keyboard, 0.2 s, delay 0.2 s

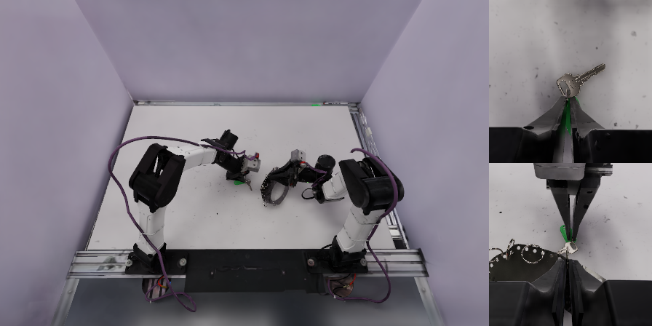R 107 763 405, -99 4 15, 15 1 99, 2. L 1 833 426, 69 71 -13, -15 -3 -99, 6. Camera 854, 0 86 52, 100 0 0

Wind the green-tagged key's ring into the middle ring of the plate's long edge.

R> x2 L> f1
